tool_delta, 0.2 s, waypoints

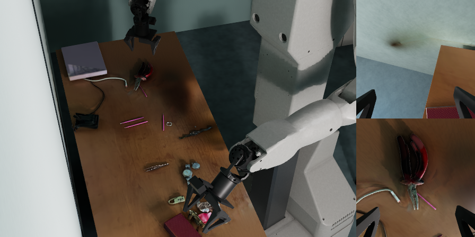R -142 1403 1812, 0 100 0, 94 0 -33, 89. L 50 1262 888, -61 63 -48, -54 12 84, 89. Base. Camera 1544, 0 70 71, 100 0 0

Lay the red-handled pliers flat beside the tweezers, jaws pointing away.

R523486513502501498501 L500500500500500500500 B500500500
